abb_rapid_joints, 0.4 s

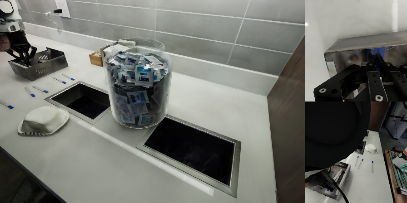R joints 39 31 3 -98 1 124 133, 479 442 42, -10 -1 -99, 99 -5 -10, 9. Camera 224 -541 395, 66 43 -61, 56 -83 3
MoveAbsJ [39.3,31.2,2.8,-97.5,1.4,124.2,133.3], vmax, fine, tool0;
g_MoveTo 9.3;

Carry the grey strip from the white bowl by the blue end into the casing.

MoveAbsJ [39.3,33.1,2.7,-97.6,1.3,127.5,133.1], vmax, fine, tool0;
g_MoveTo 0.0;
